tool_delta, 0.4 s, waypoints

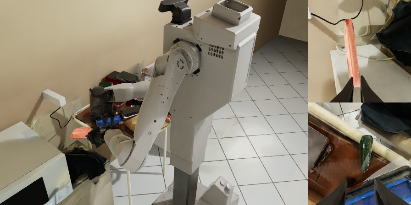R -295 1258 1592, -3 99 -15, -99 -1 14, 37. L -378 1161 1352, -74 41 53, 33 91 -23, 10. Base. Head -12 65. Camera 1337, 0 56 83, 100 0 0

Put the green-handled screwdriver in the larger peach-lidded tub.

R517506506501502502501 L500500500500500500490 B500500500 E500500
